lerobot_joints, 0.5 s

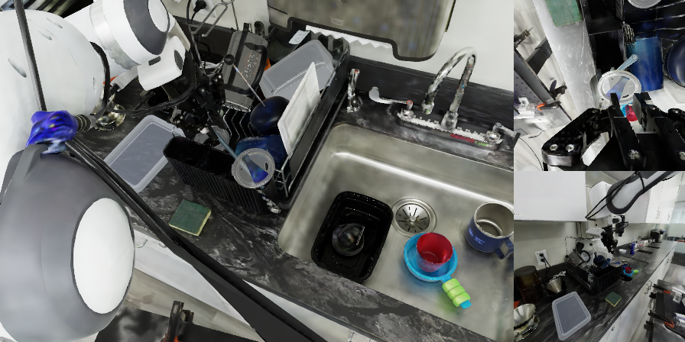R joints 6 1 11 -120 -17 109 134, 492 81 418, -9 -31 -95, 93 -36 2, 24. Camera 50 -221 1046, 48 26 -83, 27 -95 -14
{"j1.pos": 5.7, "j2.pos": 0.6, "j3.pos": 11.2, "j4.pos": -120.2, "j5.pos": -16.9, "j6.pos": 108.9, "j7.pos": 134.2, "grip.pos": 27}

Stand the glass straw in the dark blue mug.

{"j1.pos": 6.7, "j2.pos": 8.5, "j3.pos": 11.8, "j4.pos": -113.6, "j5.pos": -17.2, "j6.pos": 107.5, "j7.pos": 137.2, "grip.pos": 27}
